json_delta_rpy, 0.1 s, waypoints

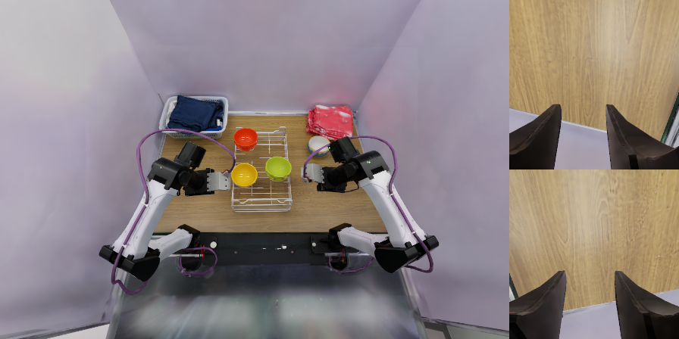R 179 -245 230, 21 22 -95, 98 -3 21, 36. L 170 246 236, 27 -22 -94, -96 -5 -26, 33. Camera -165 49 952, 49 -1 -87, -1 -100 1

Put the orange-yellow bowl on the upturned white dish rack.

{"right": {"position": {"x": 0.4, "y": -0.3, "z": 0.0}, "rotation": {"roll": -0.3, "pitch": -0.1, "yaw": -0.5}}, "left": {"position": {"x": -2.6, "y": -1.0, "z": -7.2}, "rotation": {"roll": 0.0, "pitch": 2.8, "yaw": 0.4}}}
